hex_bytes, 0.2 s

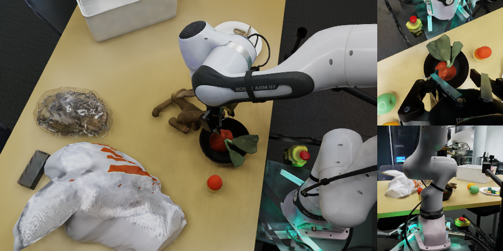R 102 890 463, 29 93 -22, -59 -2 -81, 69. Camera 1074, -1 89 46, 100 1 0

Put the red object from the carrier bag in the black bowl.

83F80373B81A71D80F000
